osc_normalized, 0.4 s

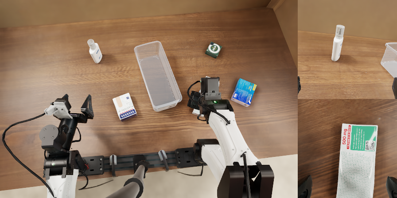R 221 -285 69, 41 -16 -90, -37 -93 -1, 78. L 241 214 175, 97 -21 -11, -19 -96 19, 95. Camera -39 -44 858, 35 -2 -94, -8 -100 -1

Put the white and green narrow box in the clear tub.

[-0.002, -0.005, -0.030, 0.007, 0.065, -0.020, -0.65, 0.000, 0.000, 0.000, 0.000, 0.000, 0.000, -1.00]
